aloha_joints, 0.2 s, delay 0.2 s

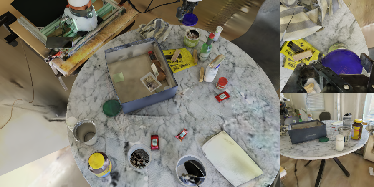R joints 7 12 24 -124 -6 135 37, 480 287 158, -1 2 -100, 6 100 1, 79. Camera 871 -514 985, -30 34 -89, 75 66 0
[0.119, 0.201, 0.424, -2.170, -0.110, 2.362, 0.644, 0.89]

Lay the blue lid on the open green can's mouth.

[0.189, 0.451, 0.359, -2.025, -0.255, 2.437, 0.769, 0.43]
